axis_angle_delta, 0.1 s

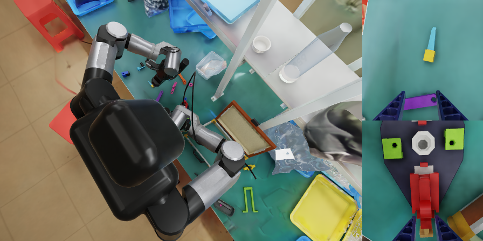R 216 50 64, 10 9 -99, 68 -74 0, 23. L 258 349 79, -34 28 -90, 93 25 -27, 37. Camera 118 -109 1044, 13 19 -97, 81 -58 0

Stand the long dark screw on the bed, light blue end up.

right position: 0.0 0.0 0.0; gripper: 2.3
left position: 1.3 1.5 1.1; rotation: 0.95 -0.31 -0.09 4.8; gripper: 3.8
